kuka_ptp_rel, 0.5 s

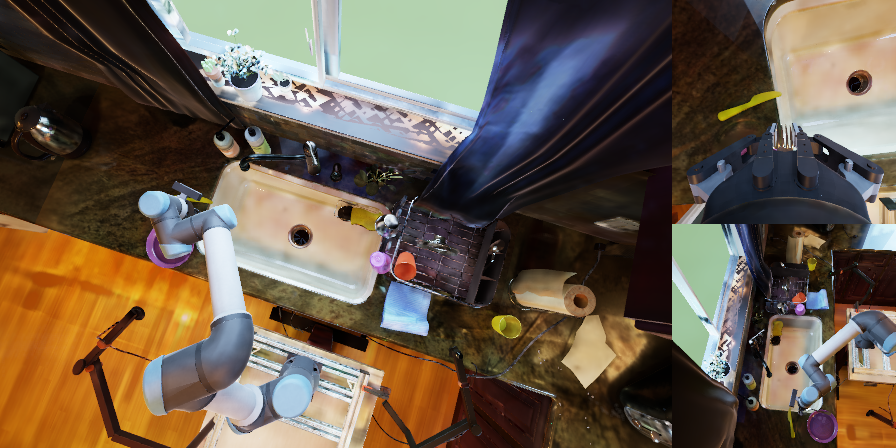R joints -141 -60 85 -121 -92 48, 457 536 99, 9 3 -99, -16 -99 -5, 23. Camera 396 -20 1271, 15 5 -99, 30 -95 0

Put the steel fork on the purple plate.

PTP_REL {A1 8.44, A2 5.06, A3 -3.69, A4 -0.22, A5 -3.78, A6 8.30}
GRIP(0.0)
